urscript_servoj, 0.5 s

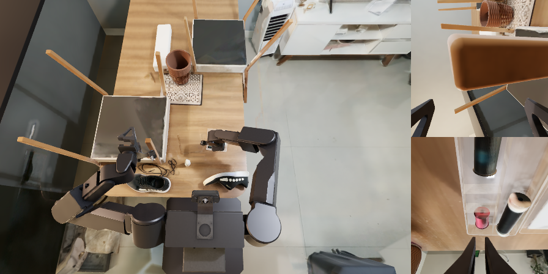R joints -76 14 117 -75 -72 16 79, 425 -106 47, -3 -39 -92, 100 -7 0, 10. L joints 33 -72 0 140 41 -41 -76, 342 299 450, 94 0 -34, -34 0 -94, 99. Camera 50 6 1293, 33 -1 -94, 1 -100 1
servoj([-1.3286, 0.2422, 2.0502, -1.3160, -1.2626, 0.2834, 1.3714]) # right
rq_move(230) # right
servoj([0.5842, -1.2482, -0.0034, 2.4452, 0.7126, -0.7149, -1.3208]) # left
rq_move(2) # left

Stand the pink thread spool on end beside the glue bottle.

servoj([-1.3114, 0.2295, 2.0670, -1.2813, -1.2457, 0.2938, 1.3401]) # right
rq_move(231) # right
